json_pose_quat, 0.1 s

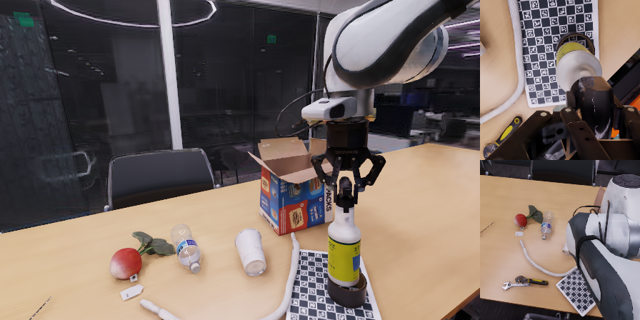R 385 52 276, -6 -6 -100, -71 -70 8, 36. Camera 56 434 501, 88 -38 -29, -40 -92 -2
{"arm": {"position": [0.385, 0.052, 0.276], "rotation": [0.038, 0.921, -0.388, -0.015], "gripper": 0.036}}

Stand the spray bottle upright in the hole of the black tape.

{"arm": {"position": [0.379, 0.041, 0.282], "rotation": [0.034, 0.924, -0.380, -0.014], "gripper": 0.000}}
